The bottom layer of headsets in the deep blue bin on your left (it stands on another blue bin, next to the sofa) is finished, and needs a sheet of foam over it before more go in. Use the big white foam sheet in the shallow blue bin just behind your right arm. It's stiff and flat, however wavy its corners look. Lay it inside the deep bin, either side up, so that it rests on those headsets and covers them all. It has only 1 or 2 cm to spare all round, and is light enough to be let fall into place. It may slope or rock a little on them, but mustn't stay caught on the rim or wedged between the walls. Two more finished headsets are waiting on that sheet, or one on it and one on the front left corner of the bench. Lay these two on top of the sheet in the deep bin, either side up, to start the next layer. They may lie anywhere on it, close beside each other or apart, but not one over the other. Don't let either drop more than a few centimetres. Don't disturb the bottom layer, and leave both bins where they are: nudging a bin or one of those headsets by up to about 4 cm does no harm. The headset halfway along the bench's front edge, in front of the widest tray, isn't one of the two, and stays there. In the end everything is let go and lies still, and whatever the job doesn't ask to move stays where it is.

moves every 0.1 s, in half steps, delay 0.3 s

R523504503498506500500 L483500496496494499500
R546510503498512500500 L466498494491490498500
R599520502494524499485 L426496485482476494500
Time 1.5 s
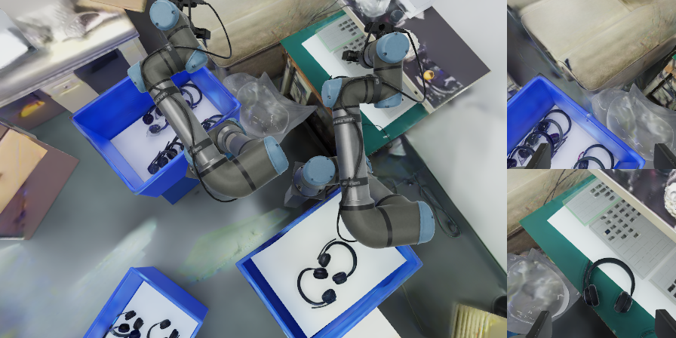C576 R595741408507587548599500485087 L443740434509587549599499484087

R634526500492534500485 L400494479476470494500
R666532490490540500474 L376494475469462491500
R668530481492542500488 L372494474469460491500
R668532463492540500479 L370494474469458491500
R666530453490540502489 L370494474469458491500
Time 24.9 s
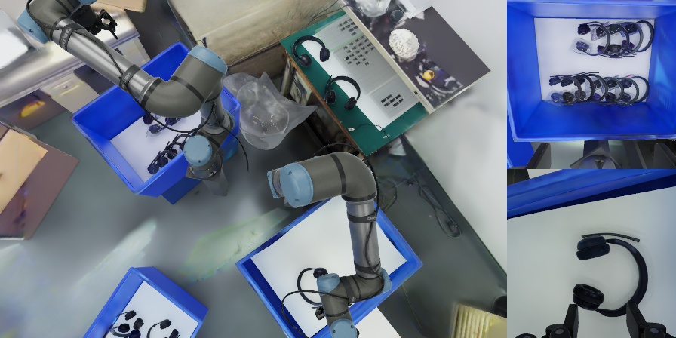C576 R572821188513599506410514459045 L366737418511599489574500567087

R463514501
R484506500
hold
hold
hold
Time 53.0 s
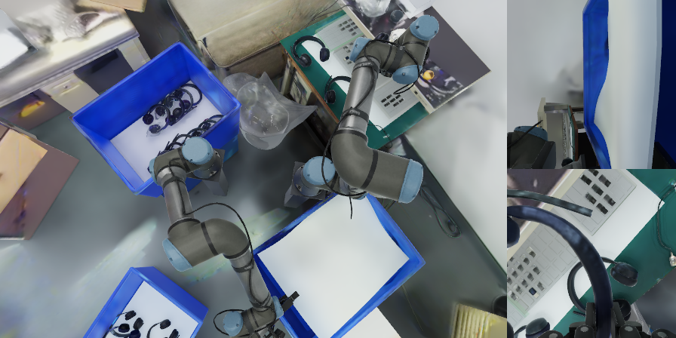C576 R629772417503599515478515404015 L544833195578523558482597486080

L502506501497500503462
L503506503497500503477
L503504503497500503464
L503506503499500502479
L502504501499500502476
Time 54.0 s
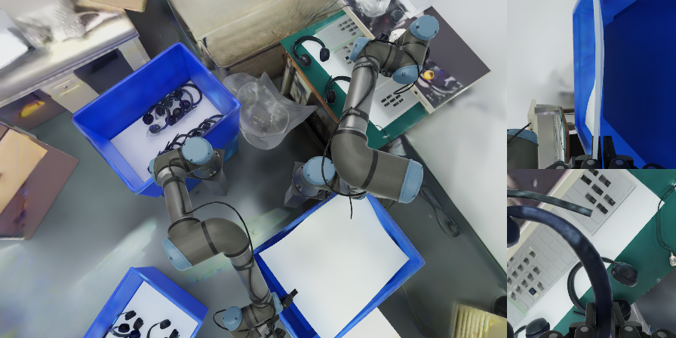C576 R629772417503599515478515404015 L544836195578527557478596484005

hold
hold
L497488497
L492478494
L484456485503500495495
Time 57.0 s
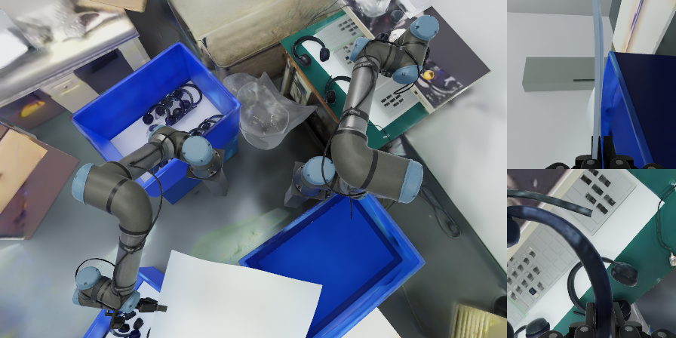C576 R629772417503599515478515404015 L408808186595517474483599504005

L350498584500530500495
L356498591500530500495
L362498602500532502495
L368498607500532502495
L374496615500532500495
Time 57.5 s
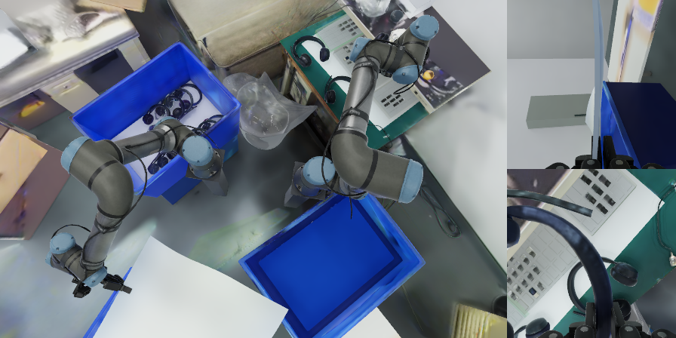C576 R629772417503599515478515404015 L376808202587517454485599508005

L377496619498532500495
L385496627500532500495
L390498632500532500495
L402498639500532500495
L408498644500534500495
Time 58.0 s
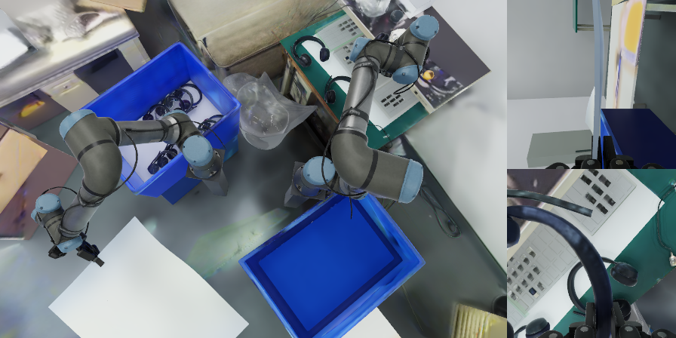C576 R629772417503599515478515404015 L347807227573517434487598512005

L417498650500534502495
L422498653500534500495
L435498654500534500495
L443496652500532500495
L461498619500526502495
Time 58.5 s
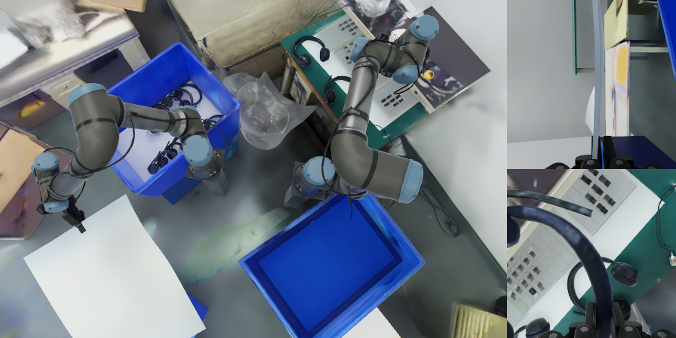C576 R629772417503599515478515404015 L326807259553518417491598515005

L474498587500518502495
L491500539500508500495
L494498518
hold
hold
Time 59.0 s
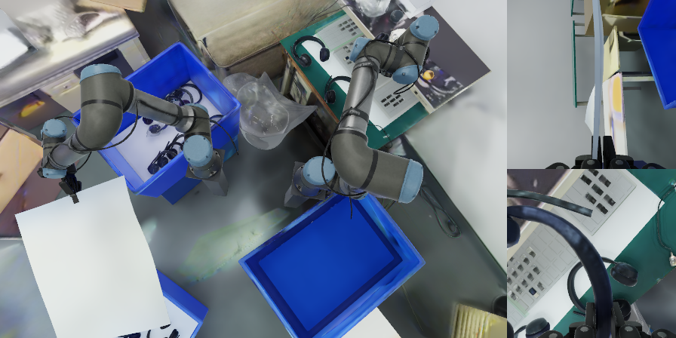C576 R629772417503599515478515404015 L316807287534518408494598517005

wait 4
L493500522500504500495
L488500542500510500495
L475500591500520500495
L467500626500526500495
L466498657500532500495
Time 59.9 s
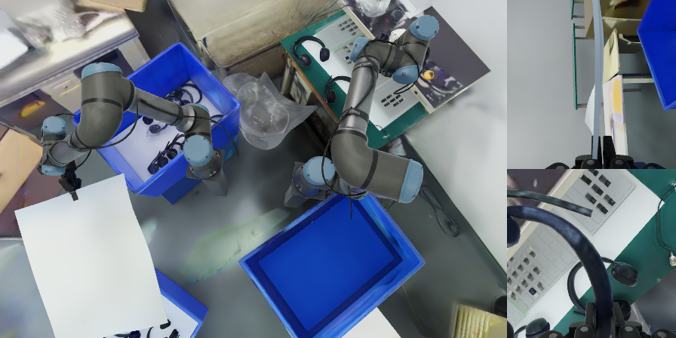C576 R629772417503599515478515404015 L315807289533518407494598517005

L472498661500534502495
L485500664500534500495
L491498665500534500495
L504498666500534500495
L510500666500534500495
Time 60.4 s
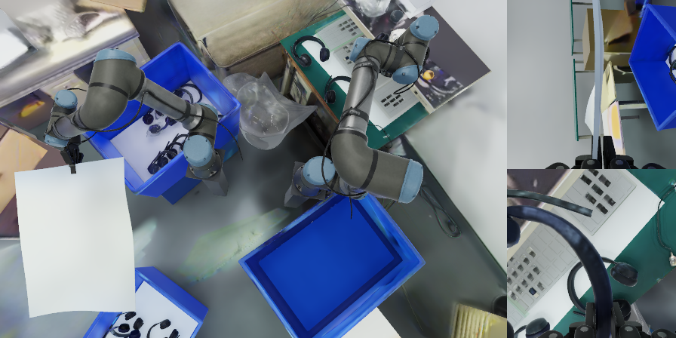C576 R629772417503599515478515404015 L308807324509518402499598518005

L522500664500534500495
L528498662500532500495
L541500659500530500495
L547500657500528500495
L560502650500524500495
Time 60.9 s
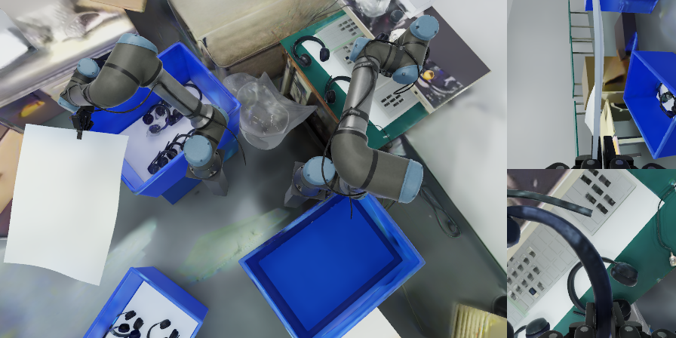C576 R629772417503599515478515404015 L310807358485518403503598517005

L565502647500522500495
L576502640500520500495
L579502637500520500495
L590502630500518500495
L595502627500518502495
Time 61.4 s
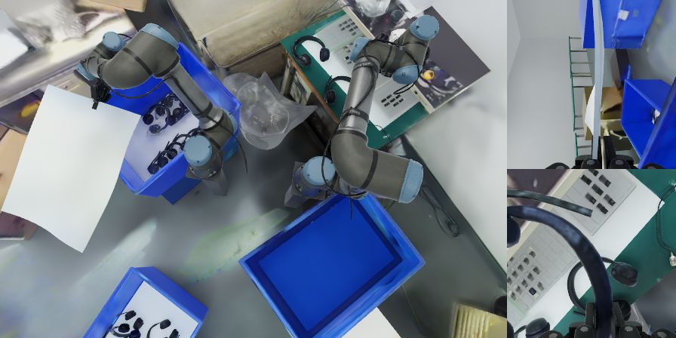C576 R629772417503599515478515404015 L323807393466518408507598516005

L604502621499520502495
L609502617498520500495
L617502607500520500495
L622502602500518500495
L627504588500518500495
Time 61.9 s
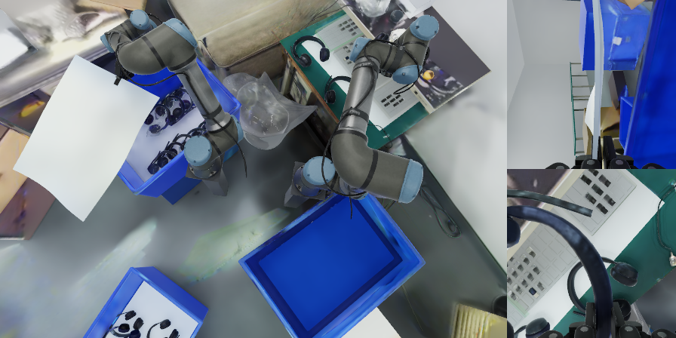C576 R629772417503599515478515404015 L347807425450517415508599514005

L631504581500518500495
L635506553500516500495
L637506536500514500495
L638508517498510500495
L639508511498510500495
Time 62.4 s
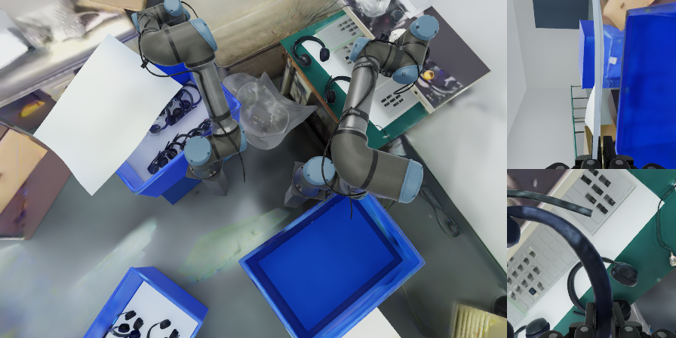C576 R629772417503599515478515404015 L373808444440517422510599513005

L638510507498510500495
L636510508500510500495
L634510508500510500495
L630508509500508500495
L598508507498506500495
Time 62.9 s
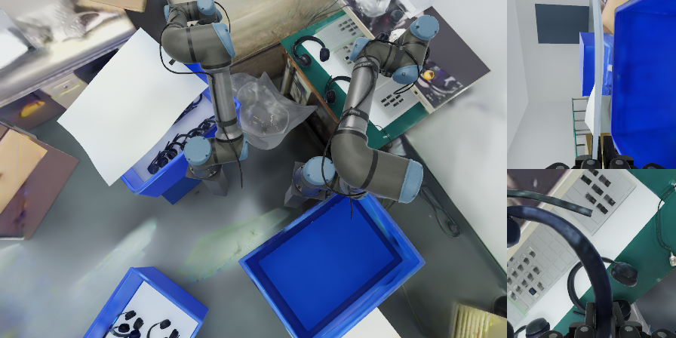C576 R629772417503599515478515404015 L408810448432516428511599512005

L569506504498504500495
L531502501
L515500501
hold
hold
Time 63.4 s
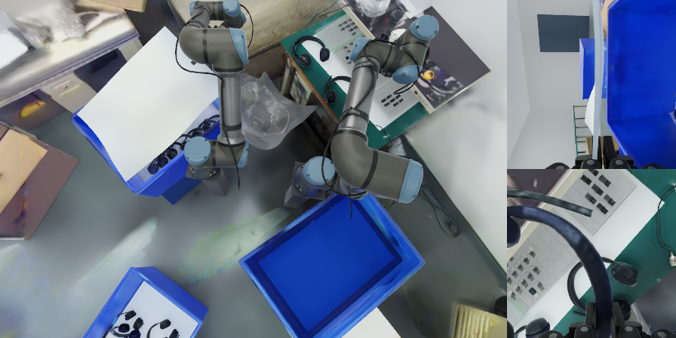C576 R629772417503599515478515404015 L428812449429516431512599510005

hold
L497514497503500497495
L495526495505500495495
L487554489508500490495
L482570486511500487495
L476582479515500484495
L474578480515500484495
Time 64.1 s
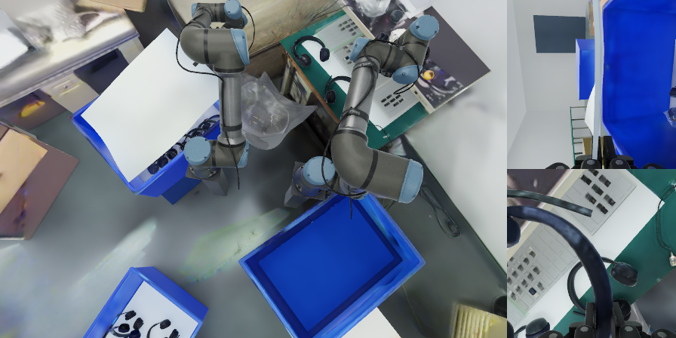C576 R629772417503599515478515404015 L428815449429518432514598512005

L469570475513500486495
L467564473513500486495
L466556471513500486495
L466552471513500486495
L474540478510500489495
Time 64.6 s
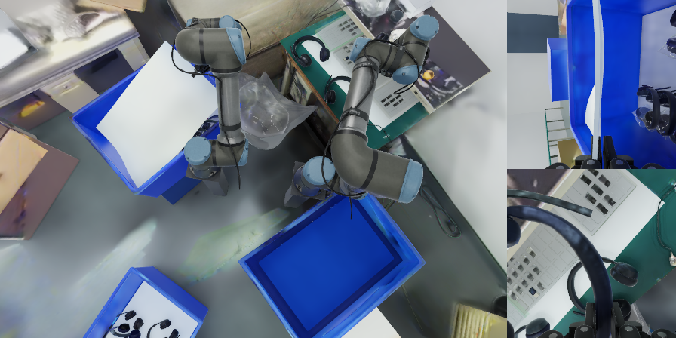C576 R629772417503599515478515404015 L422833444432533434525594522005

L480528484506500492495
L490512494
L495502497
hold
hold
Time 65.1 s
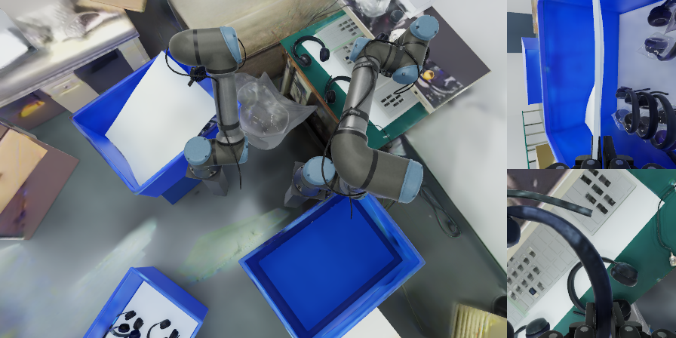C576 R629772417503599515478515404015 L417843439436544437533590529005

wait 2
L500496500500500500514
L500496498
L500492498500500500518
L500490500500500500507
L506482507500500500517
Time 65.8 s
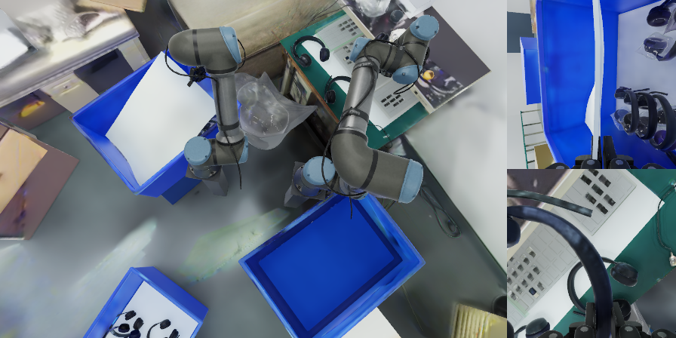C576 R629772417503599515478515404015 L416843439436544437533590529010

L511480512500500500514
L530466530500500500517
L543458543500500500508
L555432555
L554418551
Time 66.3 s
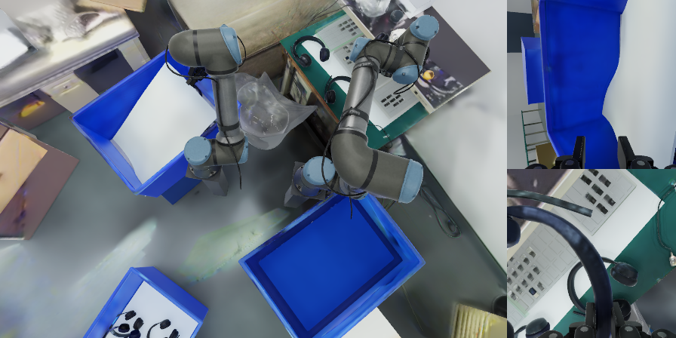C576 R629772417503599515478515404015 L418839440436544437533590529034

L549394548
L543382543
L530402532
L522432521
L511470510
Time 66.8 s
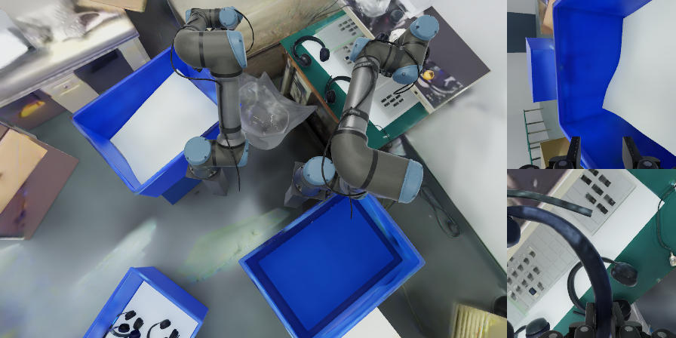C576 R629772417503599515478515404015 L429818452436544437533590529040

L505486505
hold
hold
hold
hold
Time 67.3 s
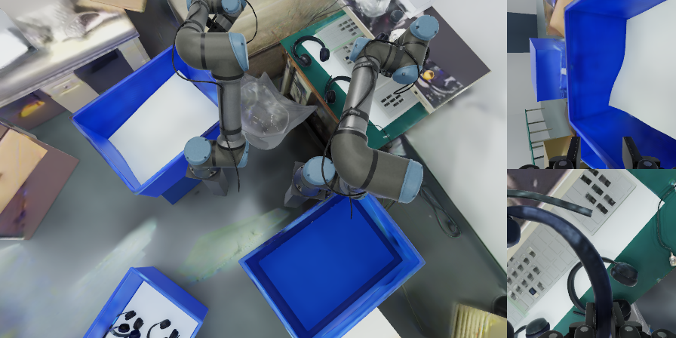C576 R629772417503599515478515404015 L432810454436544437533590529040

L479492497509498496500
L455484493517494492500
L402464477533488484500
L366452467546484478500
L342438450558480477500
L342438442561480479500
L344436427562480485500
L347436420565480488500
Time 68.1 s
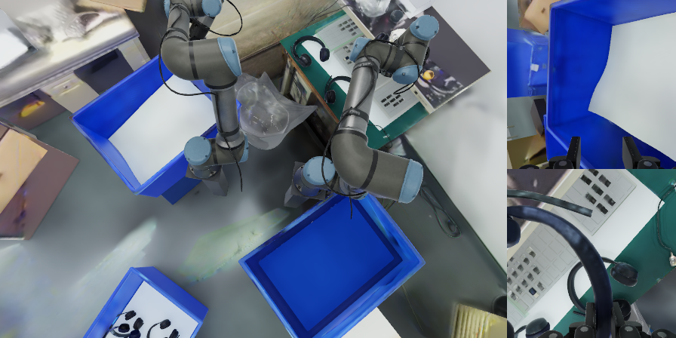C576 R629772417503599515478515404015 L414803450446564445539577551040

L354436410566480494500
L359436403567480496500
L368436388564480501500
L374436381561478504500
L381450367543474500500
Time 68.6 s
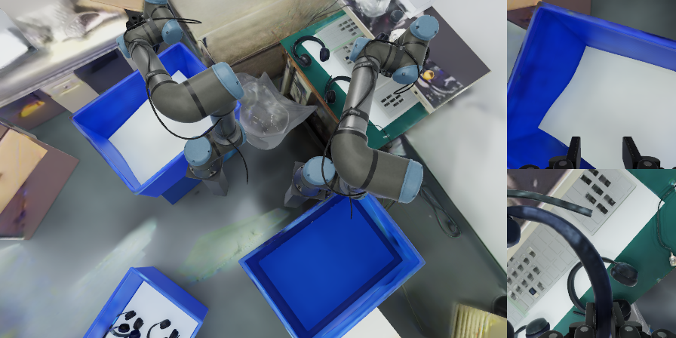C576 R629772417503599515478515404015 L375786430461591483532531589040

L385462359528472495500
L394478347509470485500
L403484341500470482500
R499500502 L417488331497470478500
R499502504 L428490326499470478500
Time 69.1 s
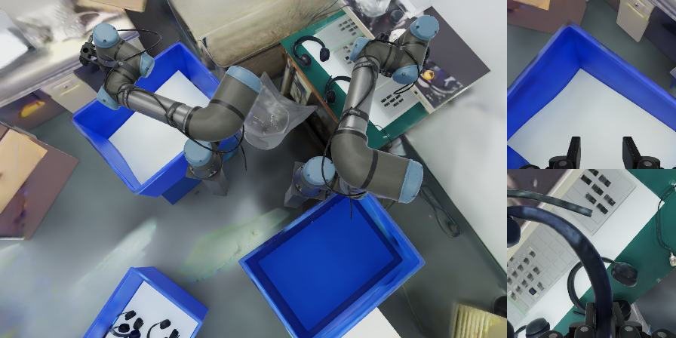C576 R629772417503599515478515404015 L351776403463593505515501599040

R471506534500490500490 L445490320501468477500
R447510562500482500490 L455490317501468477500
R401514601500472500490 L473490313503468479500
R377518619500468500490 L483490313505470478500
R350520626500464500490 L503490312507470480500
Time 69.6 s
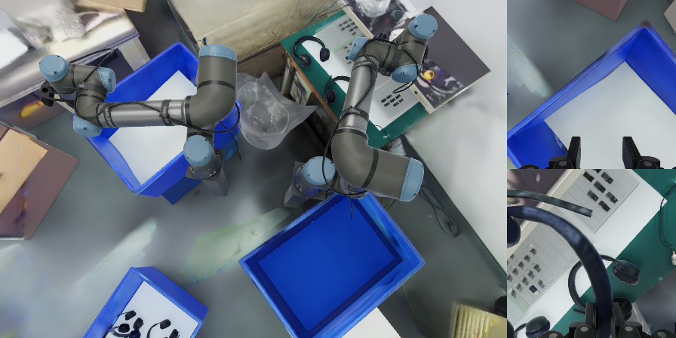C576 R625773422502599515483515403015 L333772360481598496488501599040

R345520616500464500490 L514490313509468479500
R336520602500466500490 L530492313508466484500
R331520593502466500490 L537494316507464488500
R324520580502466500490 L553500320503462495511
R320518571500466500490 L563500322501460498511
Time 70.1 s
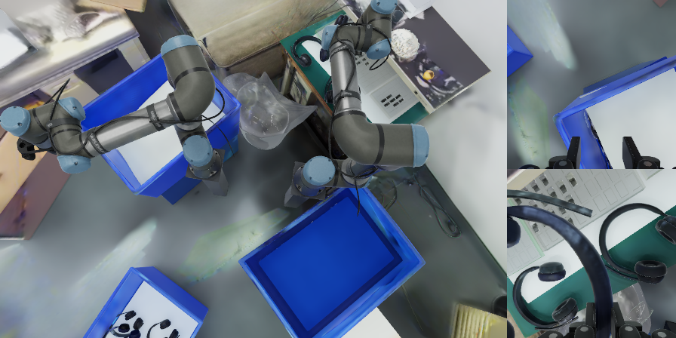C576 R596777446498599515507515401015 L333770321496600498466500594040

R314520558500468500490 L580502330500460500517
R313524550500468500490 L588502332500460500507
R313534542500470500490 L606504344500458500513
R315542542500472500490 L613502349502458500507
R317550533500474500490 L627502362500460500514
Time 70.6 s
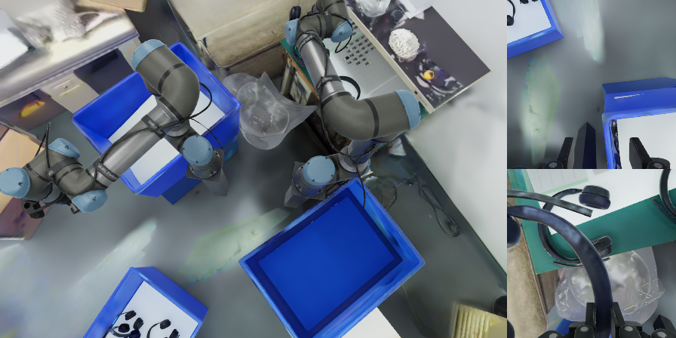C576 R551782464494599515535516408015 L349769277499600500436500577057

R315550527500474500490 L635502370500460500507
R314550513500474500490 L648504383500460500514
R312550505500474500490 L655502392502458500507
R313550493500474500490 L658502407502460500514
R311550487500476500490 L659502420500462500506
